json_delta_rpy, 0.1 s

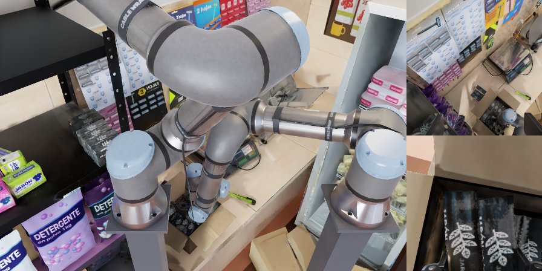R 336 191 113, -18 10 -98, 48 87 0, 70. L 379 368 1082, 48 -1 -88, 1 -100 2, 87. Camera -580 132 1423, 76 0 -64, -1 -100 0

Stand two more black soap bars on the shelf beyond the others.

{"right": {"position": {"x": 2.3, "y": -0.1, "z": 20.0}, "grip": 0.34}}
